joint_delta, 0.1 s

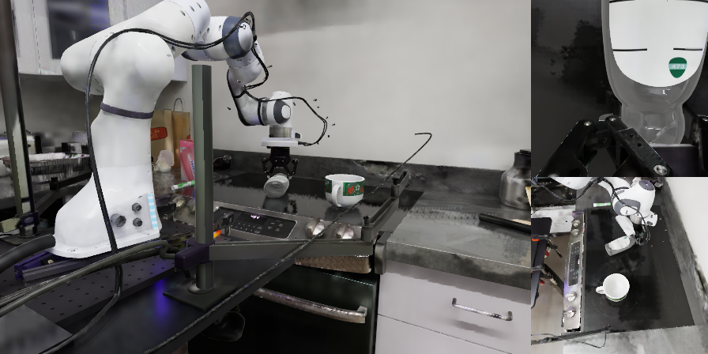R joints 2 57 2 -73 -4 126 -18, 719 45 14, -8 -3 -100, -40 92 0, 61. Camera -444 -625 295, 83 52 -19, 53 -85 0

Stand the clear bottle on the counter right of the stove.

R501494499489495505499460
